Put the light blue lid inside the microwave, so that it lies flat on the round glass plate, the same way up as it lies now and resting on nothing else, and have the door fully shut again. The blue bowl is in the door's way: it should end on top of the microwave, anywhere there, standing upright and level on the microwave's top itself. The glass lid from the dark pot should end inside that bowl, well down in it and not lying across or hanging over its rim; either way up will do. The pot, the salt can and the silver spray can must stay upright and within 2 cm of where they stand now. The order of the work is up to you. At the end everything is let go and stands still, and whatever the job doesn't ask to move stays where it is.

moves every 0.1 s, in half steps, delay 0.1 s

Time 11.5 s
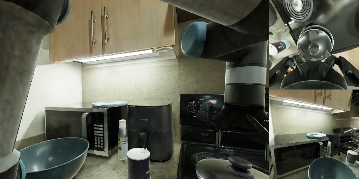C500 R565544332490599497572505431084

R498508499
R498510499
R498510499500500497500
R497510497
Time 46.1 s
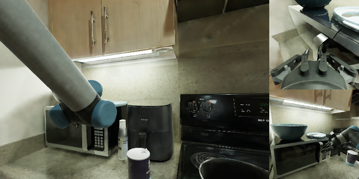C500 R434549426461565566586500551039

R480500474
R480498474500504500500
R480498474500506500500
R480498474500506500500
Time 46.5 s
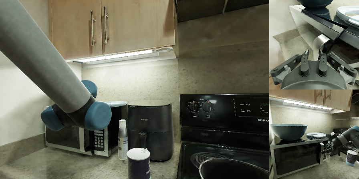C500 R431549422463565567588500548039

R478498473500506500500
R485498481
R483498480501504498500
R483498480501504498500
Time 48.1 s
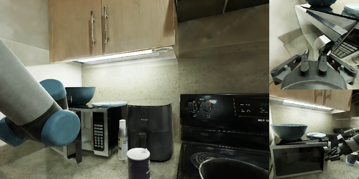C500 R417549406472565571593500537039

R474498475500506500500
R482498484
R485498481500506500500
R484498478
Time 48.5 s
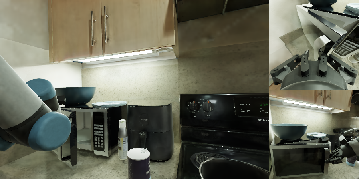C500 R414549402474565572594500534039

R480498472500506500500
R478498473
R480500472501506498500
R480500472501506498500
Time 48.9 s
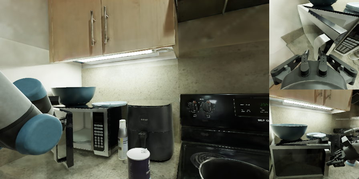C500 R410549397476565572595500531039

R487500481
R505476464
R522452445
R526416451497492497500
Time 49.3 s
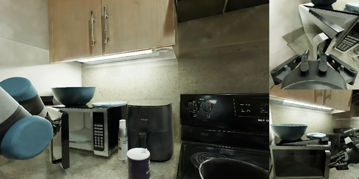C500 R410546391478565573596500529039

R522398477493486496500
R520384504487478494500
R521382510485478493500
R520382517485476493500
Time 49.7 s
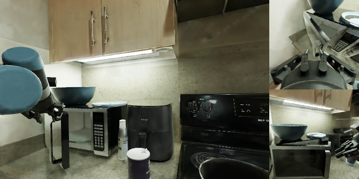C500 R414527389472571565592500539039

R519380514487476491500
R521382516485474493500
R521382516485476493500
R515426510491484495500
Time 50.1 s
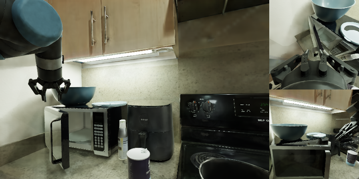C500 R418506392466578553585501553039

R507468504497494497500
hold
hold
hold
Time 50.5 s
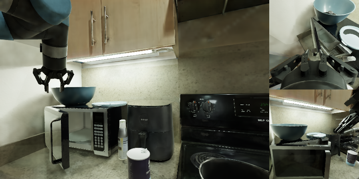C500 R419502392466579551583500556039

R502502510498498499500
R507510535495494496500
R509524572492486493500
R508544607488480490500
R501568633485474487500
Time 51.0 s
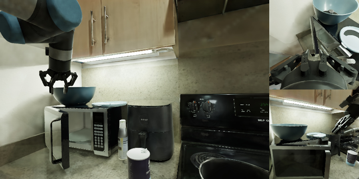C500 R420506403465582545579500561039

R490592645483472486500
R479608643486472485500
R469612630488476487500
R468600604491480489500
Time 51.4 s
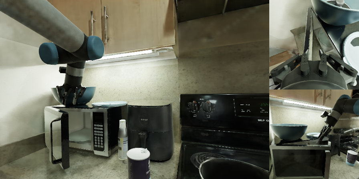C500 R417524428466589531568500573039

R476570567492486493500
R488534529497492497500
R496508507
hold
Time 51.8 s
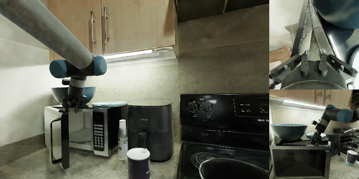C500 R415533436467591527563501577039

hold
hold
R490500494500500500480
R482500484500500500480
R474500478500500500481
